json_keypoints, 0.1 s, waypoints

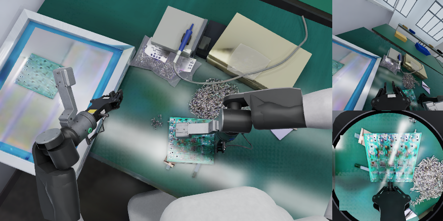R 285 -133 7, -2 1 -100, 96 -30 -2, 0. L 460 147 161, 60 -55 -58, -31 -83 46, 20. Camera 110 74 1070, 28 -6 -96, -21 -98 0
{"right": {"points": [286.9, -133.7, 127.2, 275.4, -129.7, 7.5, 294.5, -135.6, 7.1]}, "left": {"points": [387.1, 212.2, 230.6, 453.4, 129.8, 170.4, 466.0, 163.4, 151.9]}}

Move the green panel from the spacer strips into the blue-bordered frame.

{"right": {"points": [271.4, -121.6, 150.7, 261.8, -118.4, 30.7, 281.0, -124.0, 30.7]}, "left": {"points": [355.0, 184.1, 181.3, 372.4, 78.9, 122.7, 381.1, 104.3, 93.2]}}
